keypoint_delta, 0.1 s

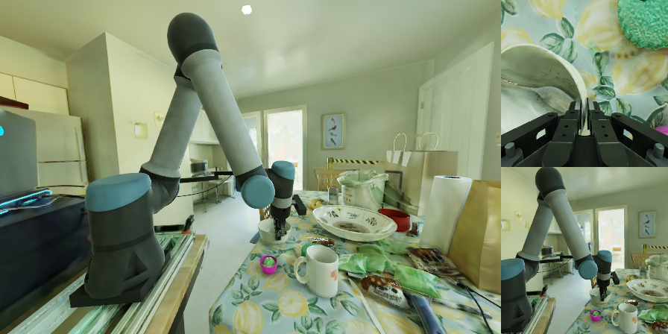R 98 325 596, -3 95 31, 5 31 -95, 6. Camera 388, 0 9 100, 100 3 0

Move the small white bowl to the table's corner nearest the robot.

R501475500502502494501498506
